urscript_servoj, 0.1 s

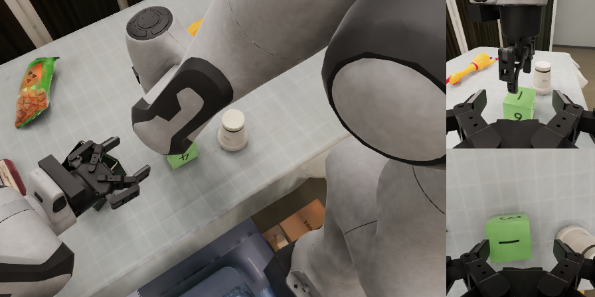R joints 74 0 -53 -153 -6 153 -17, 393 -107 105, 2 -4 -100, -3 -100 4, 85. L joints 43 2 -50 -165 -112 112 123, 352 14 157, 32 -91 -26, -94 -33 -1, 85. Camera -6 -9 826, 38 -20 -90, -47 -88 -1
servoj([1.2835, -0.0082, -0.9295, -2.6731, -0.1037, 2.6727, -0.3049]) # right
rq_move(1) # right
servoj([0.7557, 0.0394, -0.8794, -2.8779, -1.9574, 1.9614, 2.1435]) # left
rq_move(1) # left

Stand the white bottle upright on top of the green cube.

servoj([1.1872, -0.1850, -0.9164, -2.7172, -0.2787, 2.5823, 0.0217]) # right
rq_move(0) # left
